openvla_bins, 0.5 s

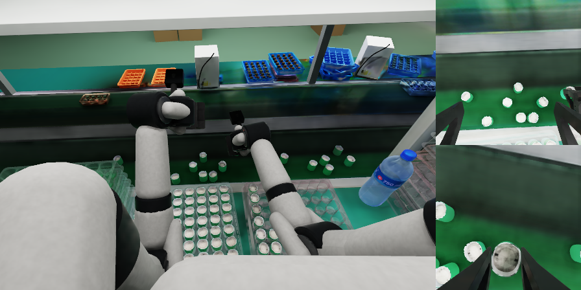R 68 6 785, -13 13 98, 97 -20 16, 28. L -100 -79 608, 2 -8 100, 100 -1 -2, 89. Base. Camera 673, -2 -70 -71

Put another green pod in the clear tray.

151 164 88 125 127 125 66 128 128 128 128 128 128 253 128 128 128
